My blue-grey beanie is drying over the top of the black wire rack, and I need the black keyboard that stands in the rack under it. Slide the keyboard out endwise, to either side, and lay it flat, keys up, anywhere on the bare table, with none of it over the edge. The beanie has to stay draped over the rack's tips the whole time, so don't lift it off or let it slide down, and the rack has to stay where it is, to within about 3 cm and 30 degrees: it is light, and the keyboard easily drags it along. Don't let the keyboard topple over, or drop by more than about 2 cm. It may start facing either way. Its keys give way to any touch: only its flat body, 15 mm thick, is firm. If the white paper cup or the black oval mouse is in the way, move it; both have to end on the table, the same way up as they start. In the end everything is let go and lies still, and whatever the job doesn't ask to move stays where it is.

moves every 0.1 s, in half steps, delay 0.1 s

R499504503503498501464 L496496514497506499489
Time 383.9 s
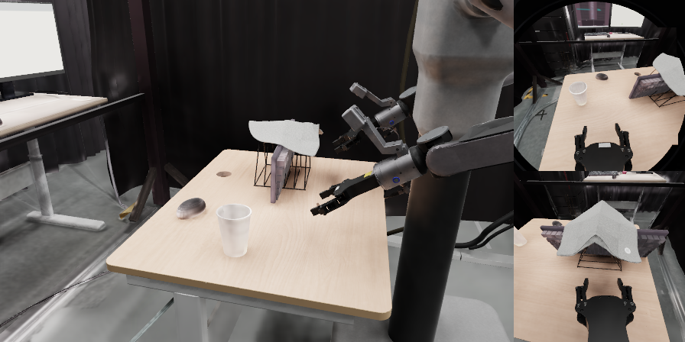C522 R563598548418557507510503599070e689527532 L535597446424557532539499592070e651527394

R499506504506498500464 L492492526495512497489
R499514511513496502476 L479478559490526495493
R496520514518494503494 L473470584485538492500
R497526516521492501500 L464458598484544495500
R493522517522492503500 L462458598482544497500
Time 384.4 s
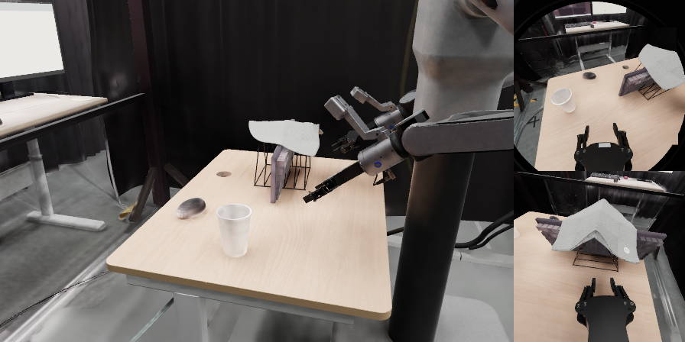C522 R563601551417555510507493599035e689528533 L532595458437566541557504582060e641534391

R490522520522492503500 L460460597482544497500
R486520521521492501500 L461462594484546495500
R484520522521492501500 L461464588482546495500
R484520522520492504500 L459470582480544496500
R482520523520492504500 L461474580482544495500
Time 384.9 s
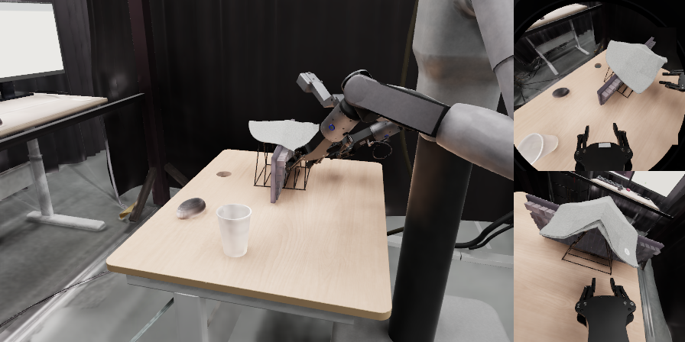C522 R560606556415551515501473596035e685532538 L526588481462578550585508552060e604547389

R479518526522492503500 L461476576482544495500
R474514525520492502500 L463480569480544496500
R474512523515494501500 L464484564480544496500
R480506517511496503500 L463486560478542497500
R486502509507498502500 L463486562480542496500
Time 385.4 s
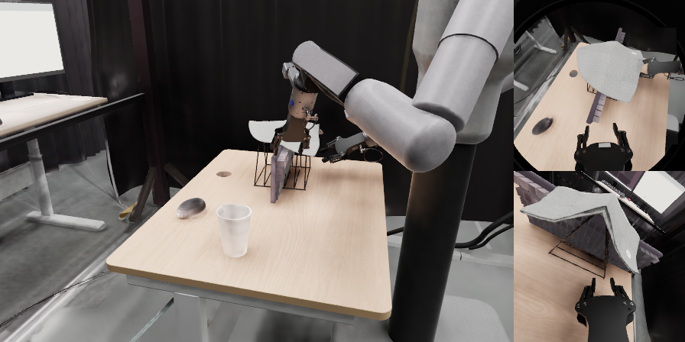C522 R555610562413546518496457590035e681537542 L521585500489588546599505512060e562540397

R492502502 L468488557482540495500
L467490548482534497500
L475492533487522500500
L484494522492514501500
L492498509496506499500e482474514
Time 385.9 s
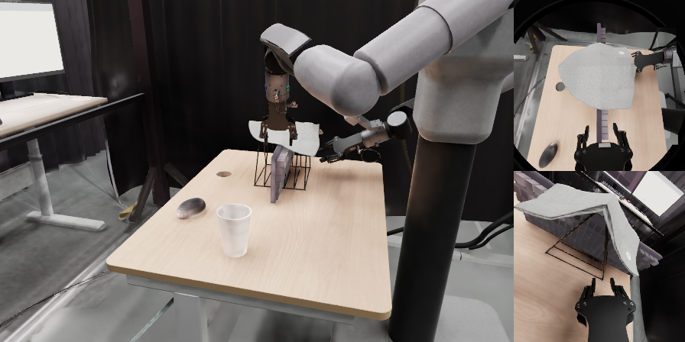C522 R554610563413546518496456590035e680538542 L516583512506594535599500483060e540525412

L495498504e490484503
L495500497
L495502497
L495502497
L497502497
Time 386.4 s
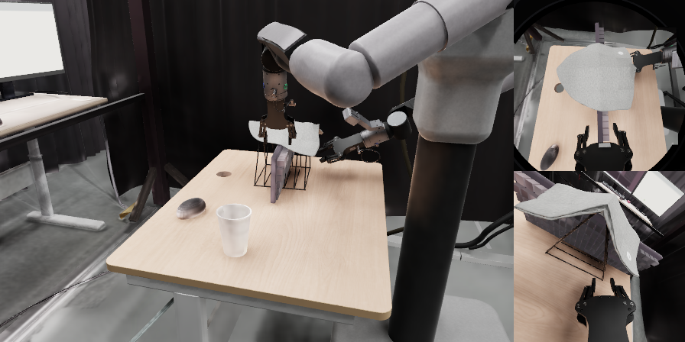C522 R554610563413546518495455589035e680538542 L515583513507594534598500481060e538522414

hold
hold
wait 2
R492504502 L501512504
R485508505 L501524508
R469514508 L506544513
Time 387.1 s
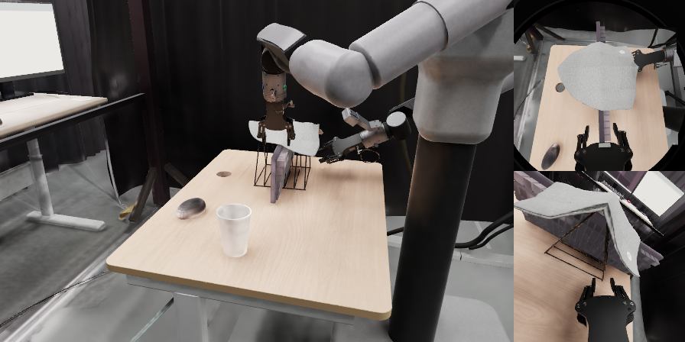C522 R553611564413546518495455589035e679539543 L515584513506594534598501481060e538523414

R461520508 L507556517
R459518509 L509558516
R463516508 L509552514499502498500
R474510504 L506536511
R484506501 L504524507
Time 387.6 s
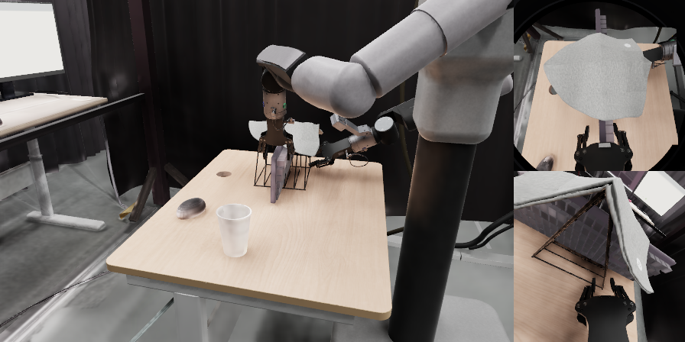C522 R545615566413546518495455589035e672545544 L515596516506594534598501480060e541528418

R493504498 L504510505
R497500499 L505504503
hold
hold
R499500498499500503464 L503502501502500499460
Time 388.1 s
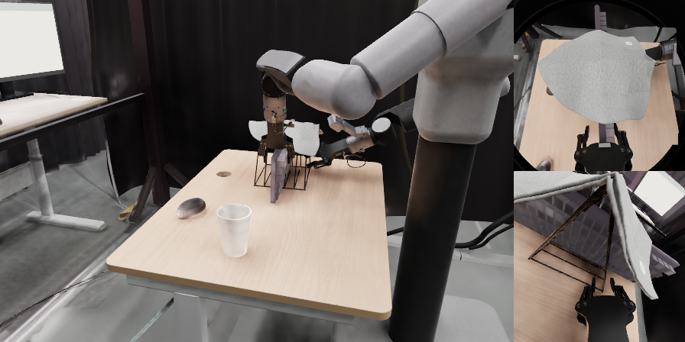C522 R543616566413546518495455589035e670546544 L516598517506594533598500480060e541529419

R499500498498500501464 L500502500500500500460
R500502500500500500478 L500500500500500500460
L500498500500500500472
L500498500500500500485
L498500501500500500485
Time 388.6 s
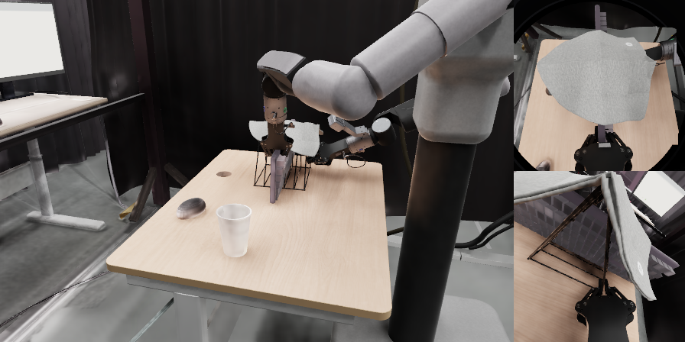C522 R543616566413545518496455589005e670546544 L516598517506594534598500480015e541529419

L500500500500500500485
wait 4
L498496492
L496494487
L492492469498498501490
L490490455
L485490435498500501490
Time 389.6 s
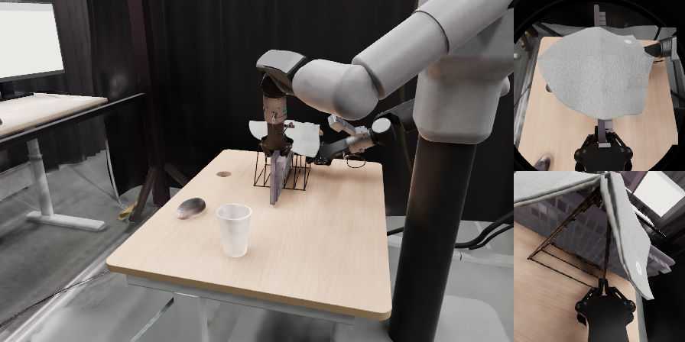C522 R543616566412545518496455589005e670546544 L515598513506594533598500481015e541528415

L482490424
L481494416498498501490
L482496413
L487498414
L491500413502496499490
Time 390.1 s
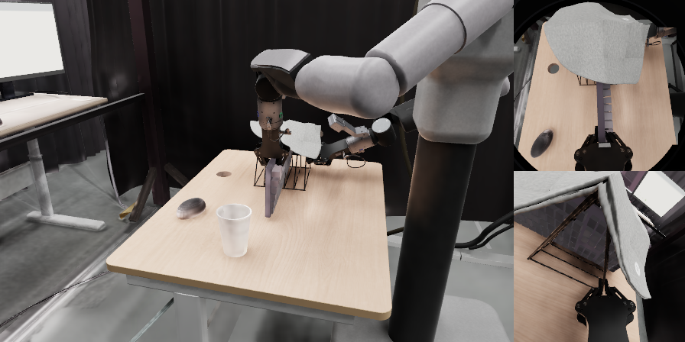C522 R543616566412545518495455589005e670546544 L511597492506595531598500481015e544524400

L495498411502494499490
L496498411500494500490
L497498413500494500490
L499498412500494500490
L503498411501492502490
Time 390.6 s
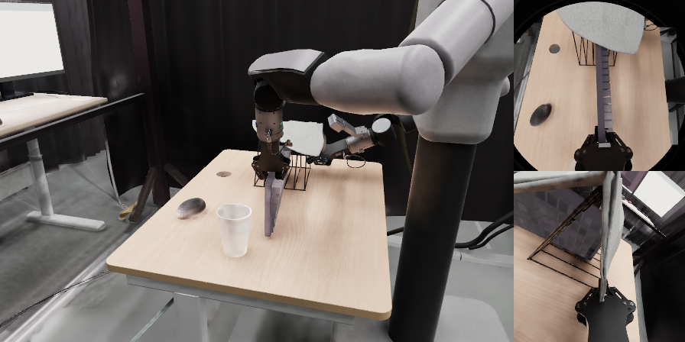C522 R543616566412545518495455589005e670546544 L511597470505595531599499485015e553518383

L505496410501492502490
L509498411500492500490
L512498412500490500490
L514498412500490500490
L515498411500490500490
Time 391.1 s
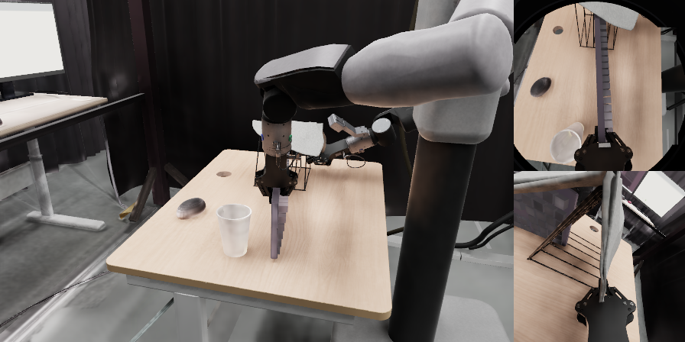C522 R543616566412545518495455589005e670546544 L513597448502595531600500493015e564510370

L517498421500490500490
L515498430500490500490
L511496455502494499490
L507496470500496500490
L503496489
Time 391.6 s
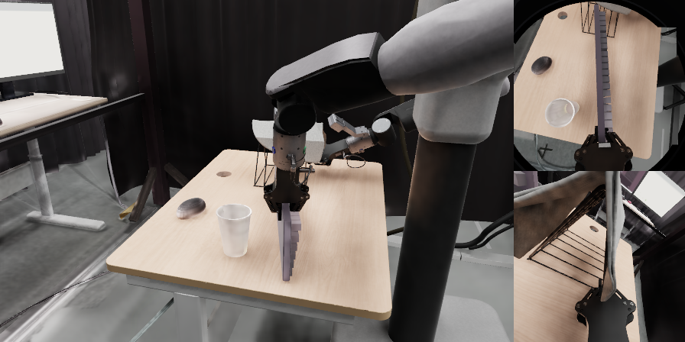C522 R543616566412545518495455589005e670546544 L516597431501595532600499501015e573501362

L499498496
hold
hold
hold
hold
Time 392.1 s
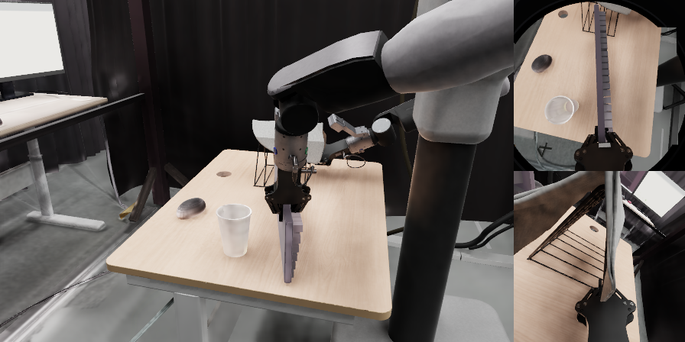C522 R543616566412545518495455589005e670546544 L517597430500595531600499501015e573500362

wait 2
R501500502500500500520 L503494503499496498490
R501500502500500500520 L510492505499492496490
R506496498500500500516 L523488512499482490490
R510492497 L531484519499474484490
R526492496 L541486523501470477490
R538492494 L546492525503466476490
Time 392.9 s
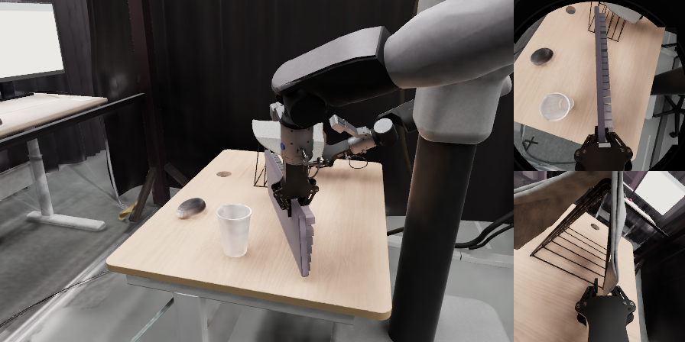C522 R546617565413546518495456590024e672545544 L522595432505595531598489517015e574499361

R551494490 L547500529507466475490
R557494488 L549504528508466474490
R561488489 L548508531511464475490
R561482489 L548510533513466475490
R553474489 L550514537515466474490
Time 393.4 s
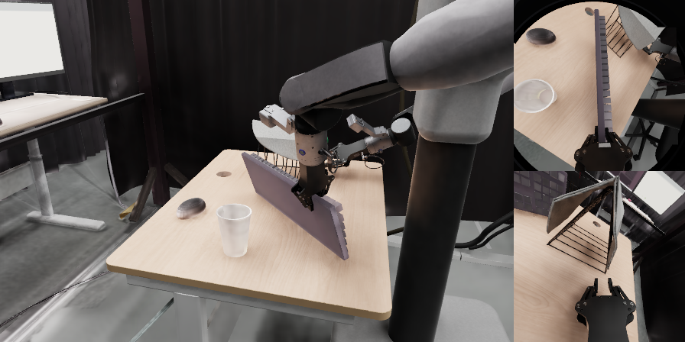C522 R559615562413546518496456590024e681538542 L533595440514589542582465546015e575499361

R545468490 L546516540515466476490
R530472495 L545516542516466478490
R520480496 L546518546518466477490
R506486498 L548522550522466478490
R498490501 L546524552523468480490
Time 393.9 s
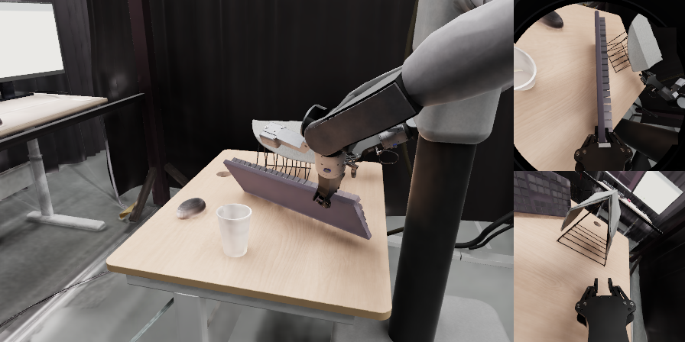C522 R568611561413546518495456590024e687530541 L543598452514578562554442561015e577501361

R496492501 L545526555525468479490
R496494501 L542526560527468481490
R496494501 L542530564530468482490
R496492501 L540530567530470482490e523568514
R496494501 L540532571532470483490e532580521
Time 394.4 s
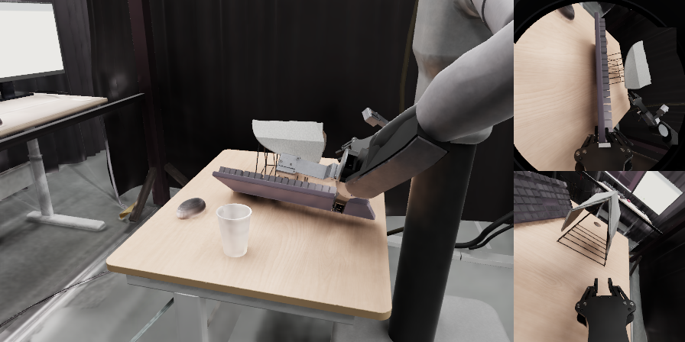C522 R568610561413546518495456590024e688529541 L551604466502559581526422557015e579510363

R498496501 L536534572536468486490
L534534567532474490490
L533534563531478492490
L525530546527484493490
L523526532523490495490
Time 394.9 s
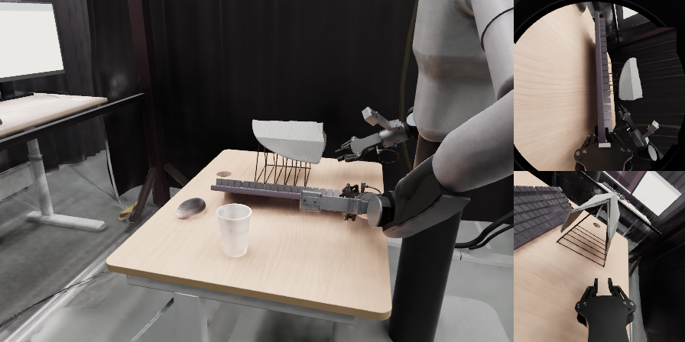C522 R568610561413545518495455589024e688529541 L556613482484535592508407536015e587528370

L514518518516494497490
L512512511510498497490
L510506505
L509504503
L509502503
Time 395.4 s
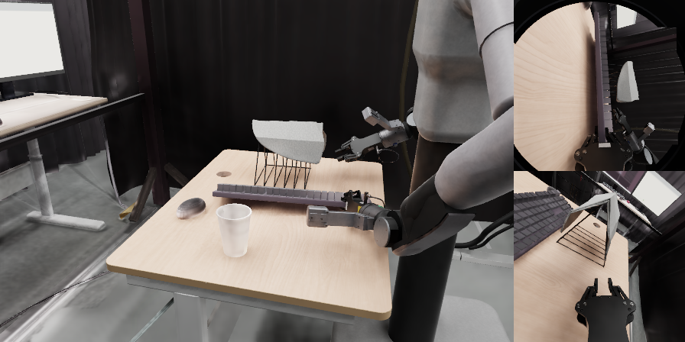C522 R568610561413545518495455589024e688529541 L557616485481525595505404527015e589535374

L509502503
L509502503
L509502503
L509502503
L509502503
L509502503496502499528
L509504503490502501528
L507500502478502503522
L504498499468500504505
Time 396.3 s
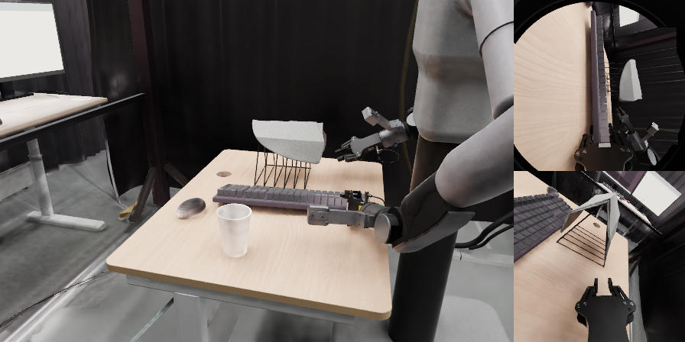C522 R568610561413545518495455589024e688529541 L558617485481531593506406533039e589534373

L500498479470500505500
L497498465476502504500
L495500451485502500500
L491496446
L489484440
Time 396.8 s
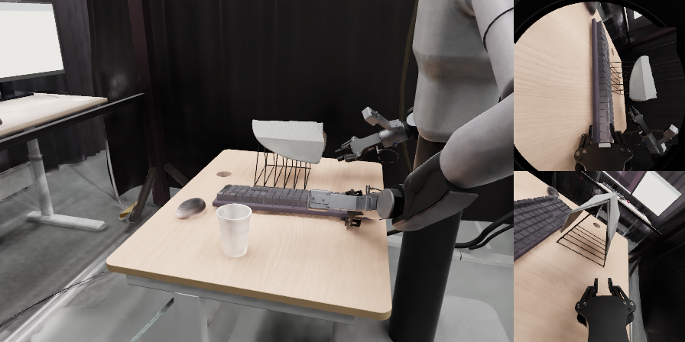C522 R568610561413545518495455589024e688529541 L557617478480549585508414551042e587526368

L492476435
L495470451
L498474467
L500484485
L500496494
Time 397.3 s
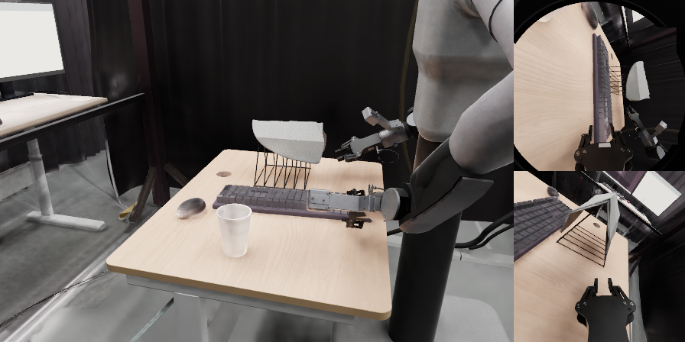C522 R568610561413545518495455589024e688529541 L555611466480549585508415551042e586516363

hold
hold
hold
hold
hold
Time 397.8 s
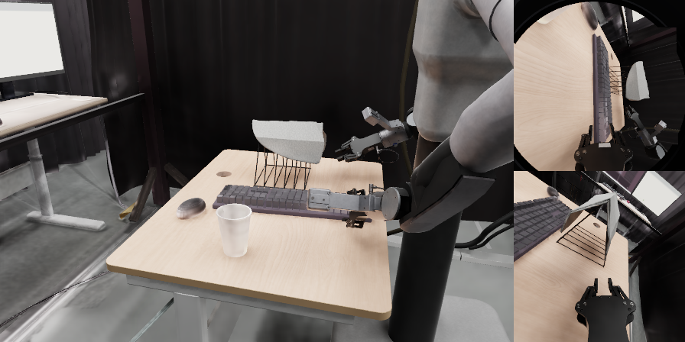C522 R568610561413545518495455589024e688529541 L555611466480549585508415551042e586515362

hold
hold
hold
hold
hold
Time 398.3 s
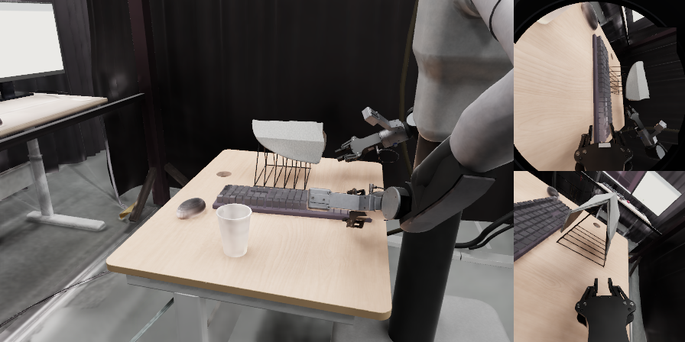C522 R568610561413545518495455589024e688529541 L555611466480549585508415551042e586515362

hold
hold
hold
hold
hold
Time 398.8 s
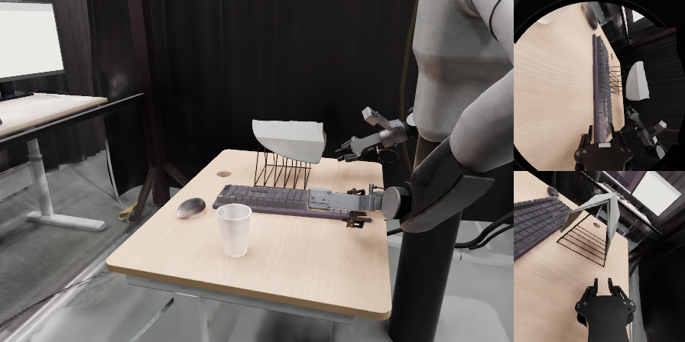C522 R568610561413545518495455589024e688529541 L555611466480549585508415551042e586515362

done
